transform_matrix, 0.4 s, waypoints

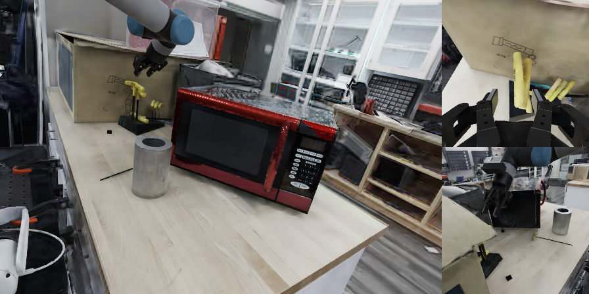R 645 449 270, -12 67 -73, 98 21 3, 47. Camera 255 -587 439, 60 71 -37, 80 -57 19
matrix: -0.175 0.977 -0.124 0.645 0.712 0.212 0.670 0.449 0.680 0.029 -0.732 0.270; gripper: 0.047

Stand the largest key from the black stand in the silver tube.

matrix: -0.154 0.976 -0.152 0.650 0.692 0.216 0.688 0.471 0.705 0.001 -0.709 0.266
